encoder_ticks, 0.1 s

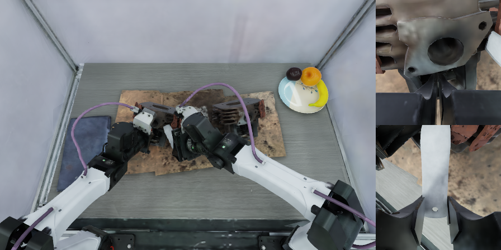R joints 48 101 79 -24 -6 26, 287 60 143, 38 58 -72, 50 -78 -38, 32. L joints -20 79 40 7 6 4, 358 160 114, 76 -39 -52, -45 -89 0, 0. Camera 38 21 842, 44 1 -90, 1 -100 -1
2591,3194,2946,1772,1977,2341,32,1822,2946,2503,2133,2111,2093,0

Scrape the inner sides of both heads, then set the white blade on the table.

2550,3157,2889,1842,1913,2300,0,1816,2976,2483,2188,2113,2090,0
